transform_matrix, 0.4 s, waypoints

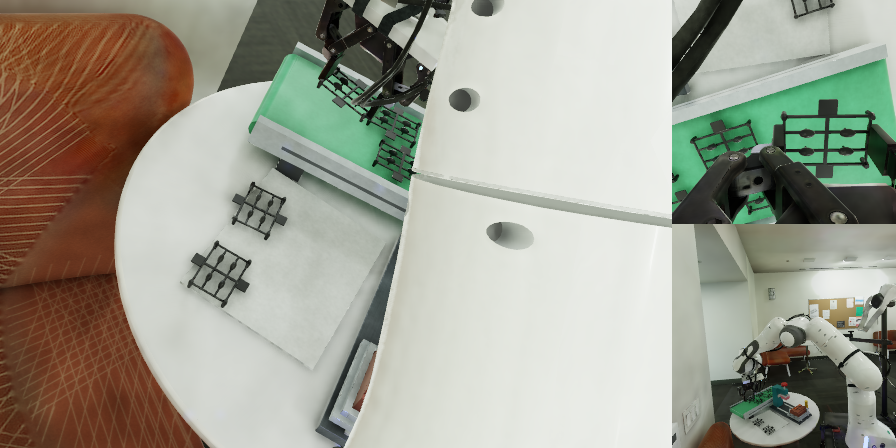R 620 -308 118, 0 1 -100, 78 62 1, 62. Camera 0 197 702, 52 -50 -69, -30 -86 40
matrix: -0.621 0.784 0.001 0.620 0.784 0.621 0.011 -0.308 0.008 0.008 -1.000 0.118; gripper: 0.062

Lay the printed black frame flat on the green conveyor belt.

matrix: -0.774 0.633 -0.004 0.683 0.633 0.774 -0.003 -0.327 0.002 -0.005 -1.000 0.092; gripper: 0.021
